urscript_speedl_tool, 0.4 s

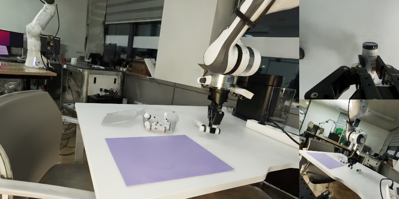R 280 227 718, 1 100 0, -7 0 -100, 24. Camera 275, 3 19 98, 99 -13 0

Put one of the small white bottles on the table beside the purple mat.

speedl(in_tool([0.000, 0.000, 0.037, 0.00, 0.00, 0.00]), a=5)
rq_move(254)
